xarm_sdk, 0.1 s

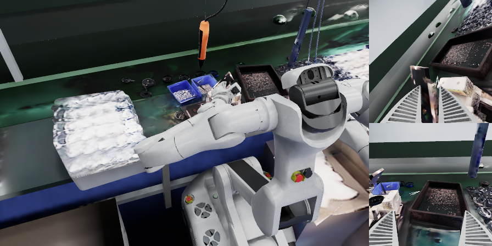R 356 -250 176, 93 1 -36, 0 -100 -3, 119. L 519 -28 164, 79 -52 -33, -59 -48 -65, 30. Camera -528 529 1081, 67 -22 -71, -31 -95 0
right.set_servo_cartesian([356.2, -250.0, 175.5, -175.9, -68.8, -3.8])
right.set_gripper_position(843)
left.set_servo_cartesian([519.3, -28.2, 164.4, -116.8, -43.1, -104.5])
left.set_gripper_position(214)

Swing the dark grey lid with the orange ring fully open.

right.set_servo_cartesian([356.3, -250.0, 175.6, -176.0, -68.8, -3.8])
right.set_gripper_position(842)
left.set_servo_cartesian([515.7, -20.4, 173.0, -120.0, -52.0, -97.7])
left.set_gripper_position(207)
